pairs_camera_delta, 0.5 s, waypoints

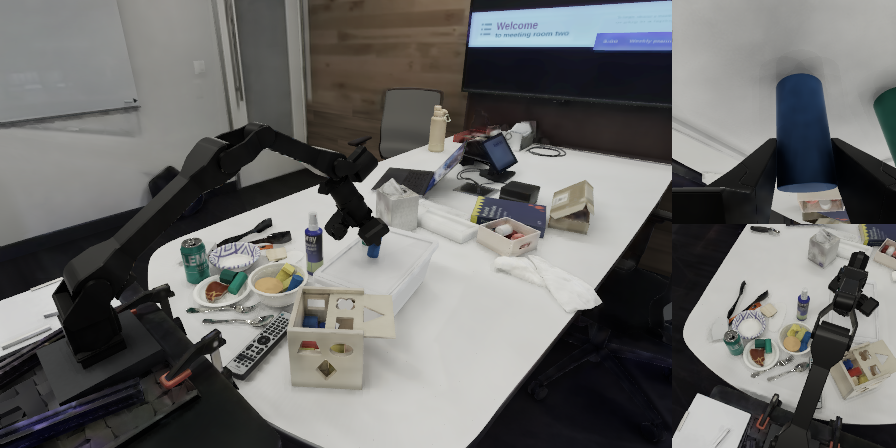R 96 37 944, 49 70 52, -32 -41 86, 25. Camera 617, -1 -90 -44

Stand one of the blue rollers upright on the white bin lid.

position x=-3 y=+2 z=+0 rotation rx=+3.5 ry=+2.7 rz=-5.6 grip=+27
